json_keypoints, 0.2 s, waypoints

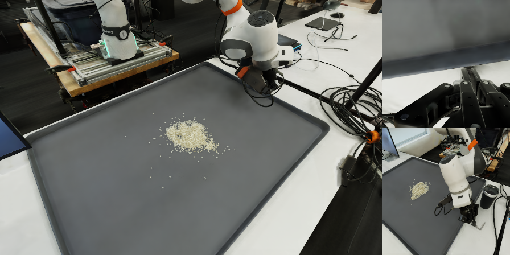R 639 354 0, 10 49 -87, -98 20 0, 8. Camera 924 -352 454, -52 47 -72, 65 76 3
{"arm": {"points": [626.6, 296.1, 103.8, 652.5, 351.7, -0.3, 625.5, 357.3, -0.3]}}

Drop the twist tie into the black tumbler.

{"arm": {"points": [627.0, 295.9, 109.3, 649.3, 352.2, 5.2, 629.7, 356.4, 5.2]}}
